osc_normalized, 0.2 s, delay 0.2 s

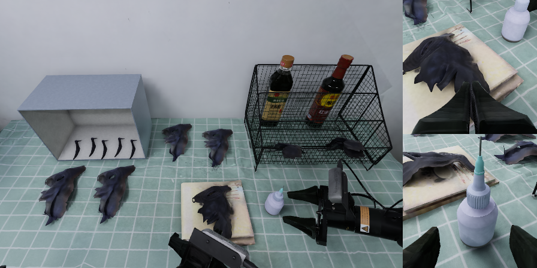R 261 -194 49, 39 82 -41, 91 -43 1, 64. L 188 -2 71, 73 -44 -52, -52 -86 1, 0. Camera 26 38 561, 69 -2 -72, -2 -100 1

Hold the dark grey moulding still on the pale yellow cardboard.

[0.056, 0.086, -0.044, 0.000, 0.000, 0.000, -0.29, 0.037, -0.059, -0.095, -0.003, 0.002, 0.003, 1.00]
